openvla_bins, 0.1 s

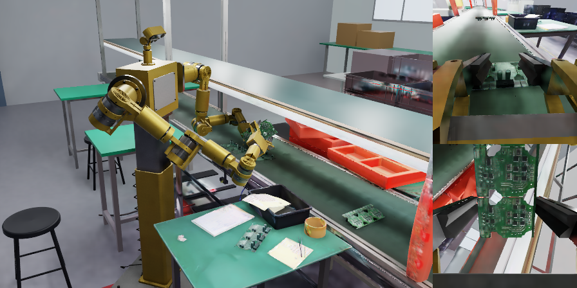R 231 -68 1875, 29 -39 88, -60 -78 -14, 81. L 230 27 2265, 27 63 -73, -96 9 -27, 46. Camera 853, 0 -94 -34

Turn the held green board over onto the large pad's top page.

119 141 123 107 124 122 114 128 128 128 128 128 128 132
